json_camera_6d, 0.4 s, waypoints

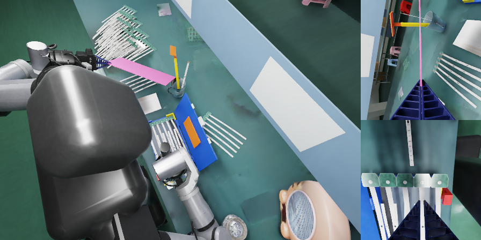R -37 260 846, 0 47 88, -91 37 -20, 9. L -357 -285 901, 84 -9 54, -25 81 53, 3. Camera 969, 0 -42 -91
{"right": {"position": [-0.037, 0.260, 0.846], "rotation": [0.416, 0.805, -0.423, -0.910, 0.366, -0.197], "gripper": 0.009}, "left": {"position": [-0.357, -0.285, 0.901], "rotation": [0.481, 0.580, -0.658, -0.254, 0.810, 0.528], "gripper": 0.003}}

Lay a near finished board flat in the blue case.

{"right": {"position": [-0.044, 0.238, 0.864], "rotation": [0.404, 0.801, -0.441, -0.914, 0.365, -0.175], "gripper": 0.000}, "left": {"position": [-0.358, -0.285, 0.902], "rotation": [0.481, 0.580, -0.658, -0.253, 0.810, 0.529], "gripper": 0.000}}
